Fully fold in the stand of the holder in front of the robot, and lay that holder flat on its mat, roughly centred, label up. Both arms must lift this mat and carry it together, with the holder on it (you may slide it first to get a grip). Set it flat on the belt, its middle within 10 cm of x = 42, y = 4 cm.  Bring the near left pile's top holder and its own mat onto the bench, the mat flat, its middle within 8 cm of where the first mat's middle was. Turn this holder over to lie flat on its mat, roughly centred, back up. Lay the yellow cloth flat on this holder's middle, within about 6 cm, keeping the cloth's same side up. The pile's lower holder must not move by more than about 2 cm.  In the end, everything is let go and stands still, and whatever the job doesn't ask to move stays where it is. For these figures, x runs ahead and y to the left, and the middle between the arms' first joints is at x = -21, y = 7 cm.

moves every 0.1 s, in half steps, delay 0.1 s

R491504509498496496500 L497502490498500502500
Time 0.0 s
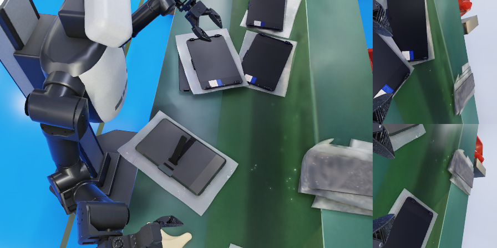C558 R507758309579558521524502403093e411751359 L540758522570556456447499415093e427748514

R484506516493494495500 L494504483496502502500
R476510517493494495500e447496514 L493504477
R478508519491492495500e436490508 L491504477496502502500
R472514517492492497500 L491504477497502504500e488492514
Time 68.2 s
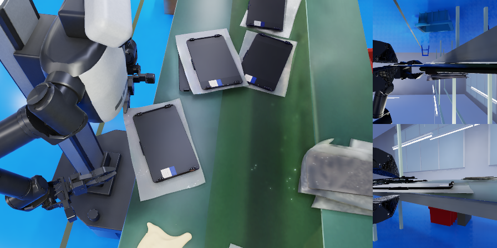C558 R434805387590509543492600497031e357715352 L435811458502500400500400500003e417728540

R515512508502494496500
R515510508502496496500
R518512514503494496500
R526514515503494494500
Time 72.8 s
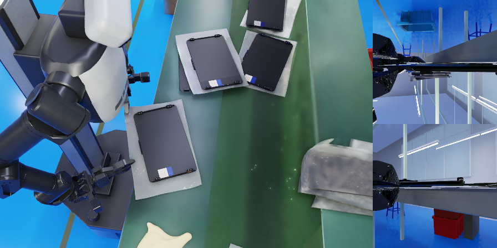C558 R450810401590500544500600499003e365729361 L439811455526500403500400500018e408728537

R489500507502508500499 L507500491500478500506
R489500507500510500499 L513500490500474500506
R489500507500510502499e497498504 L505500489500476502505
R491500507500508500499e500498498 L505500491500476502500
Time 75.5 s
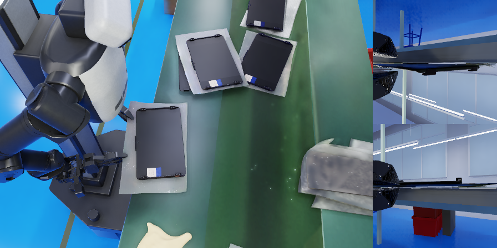C558 R442810406597500523500600500003e363729369 L446810448576500435500400500004e384727512

hold
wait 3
R502472500 L502472500
R504442500 L504442500
R504424502 L504424500
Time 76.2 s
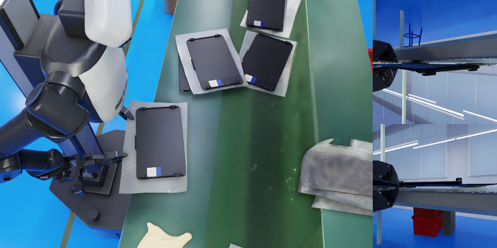C558 R443805406597501524499600499003e361725368 L446805448576500435501400500003e382724514

R504424502 L504424500
R502454500 L502452500
R500484500 L500482500
hold
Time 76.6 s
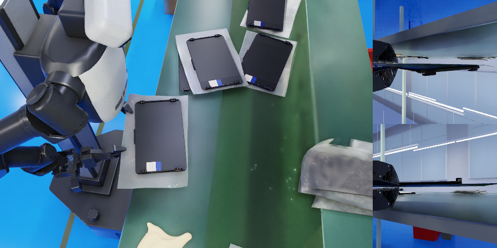C558 R443796406597500523500600500003e356718364 L446796448576500435500400500003e379716519

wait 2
R532478496 L532478496
R564458492500500504499 L563456490500500502499
R579440488 L579440488498500502499
R575440489502500502499 L577440489
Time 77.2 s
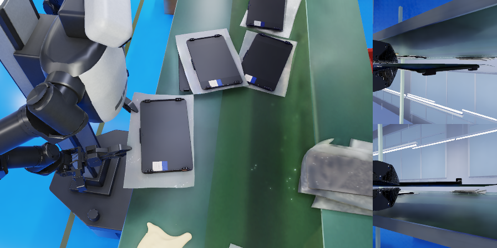C558 R453790404597503523497600500003e355716360 L456790447576502435503400500003e379714522

R575442489 L575442489498500502499
R577440489500500502499 L577442489
R577442489500500502499 L577442489500500502499e503494510
R577440489500500502499 L579442487e503498506
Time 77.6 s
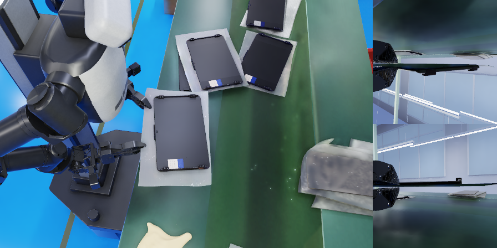C558 R470778402597507523493600500003e355714356 L473778444576505435506400500003e381712526

R557458491e500500500 L559458491498500502499
R539474493e501504506 L539474493
R527488493500500502499 L529488492
R529488492 L529488492
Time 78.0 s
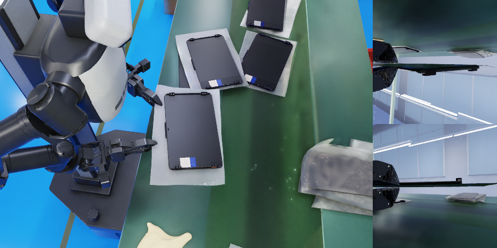C558 R477774400597508523492600500003e356714355 L480774443576506435508400500003e382713527

R529486492 L531486492
R529488492 L531486492500500500499
R522490495 L523488493
R523492493500502500499 L523492493
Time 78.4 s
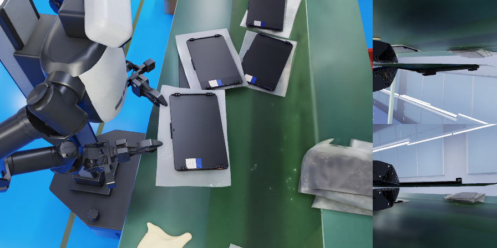C558 R482772399597508523492600500003e357716354 L486772441576506435508400500003e384716527

R525498491 L527498491500502500499
R529498488 L531498488
R529498490 L531498488
R529498490500500502499 L531498488500500502499
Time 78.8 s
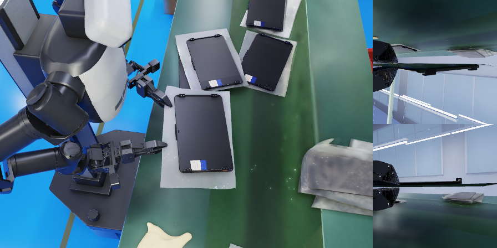C558 R487772397597508522491600500003e359718353 L491772440575506434508400500003e386719527

R529500488 L531500488
R525496491 L525496491
R525498491e507514509 L525500491498502500499
R525504489500502500499e507514511 L527504489
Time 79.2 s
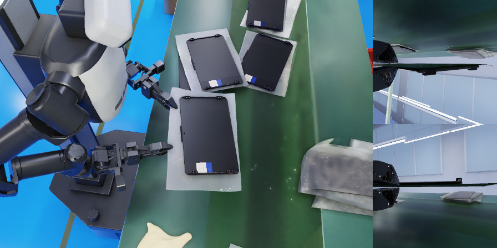C558 R492773395597510523490600500003e361721353 L496773438575508434510400500003e389723525

R527506487 L529506487e512526482
R527506487 L529506487e512526480
R527506487500502502499 L529506487
R527506489 L529506487500502502499
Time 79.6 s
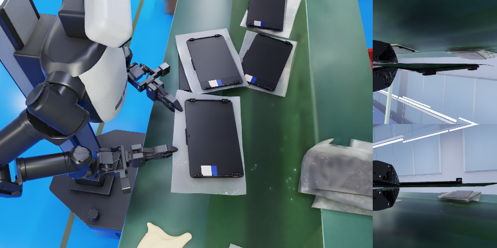C558 R497775393597511521489599500003e363725354 L502775435574508433510401499003e392728523

R523504489 L525504489
R523502489 L525502489
R525506489 L525506489
R527506489500502500499 L529506487
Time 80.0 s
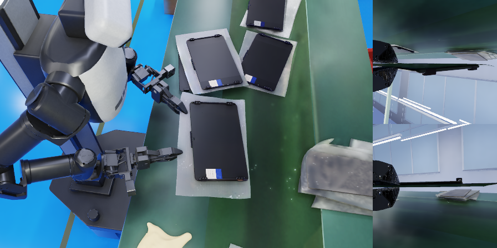C558 R501776391597511521489599501003e366727353 L506776433574509433511401499003e395731522

R529506487 L529506487498502500499
R529506487 L529506487
R529506487500502502499 L529506487500502502499
R523504489 L523504487
